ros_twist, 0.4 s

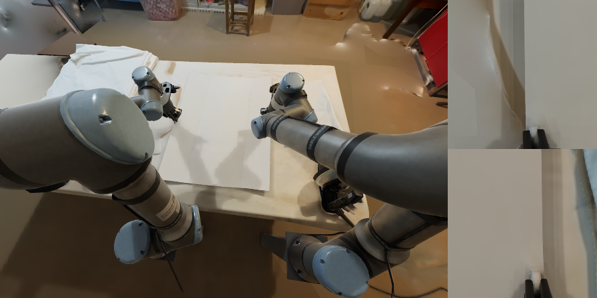R 606 -147 44, 20 4 -98, -4 -100 -5, 9. L 562 358 45, 8 -6 -100, -3 -100 5, 9. Camera 78 3 769, 41 9 -91, 11 -99 -5

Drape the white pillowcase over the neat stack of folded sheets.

right_twist: {linear: {x: 0.001, y: 0.012, z: 0.024}, angular: {x: 0.05, y: -0.01, z: 0.00}}
right_gripper: {position: 0.000}
left_twist: {linear: {x: -0.001, y: -0.012, z: 0.024}, angular: {x: -0.05, y: 0.00, z: 0.00}}
left_gripper: {position: 0.000}
